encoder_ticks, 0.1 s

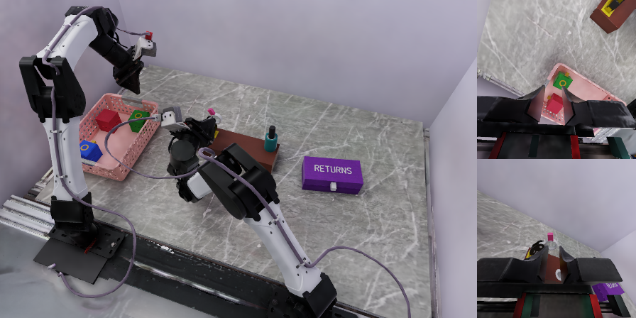R joints 63 138 79 78 57 -49, 384 101 148, 98 8 18, -3 -85 53, 24. L joints 15 126 126 -80 31 70, 449 368 161, 29 -46 -84, -85 -53 0, 39. Camera -211 -204 799, 59 21 -78, 33 -95 -1
2765,3614,2944,2936,2696,1492,24,2224,3480,3483,1136,2399,2845,39

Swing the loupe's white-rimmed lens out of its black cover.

2753,3639,2970,2955,2650,1481,24,2224,3480,3483,1136,2399,2845,40
